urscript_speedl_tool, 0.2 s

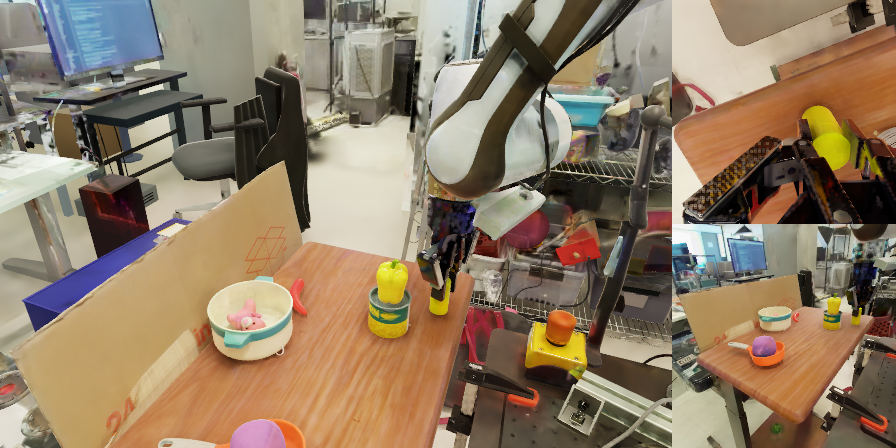R 172 435 620, 1 100 0, -68 0 -73, 29. Camera 486, 0 46 89, 100 0 0

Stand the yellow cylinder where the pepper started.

speedl(in_tool([0.000, 0.000, 0.000, 0.00, 0.00, 0.00]), a=5)
rq_move(255)
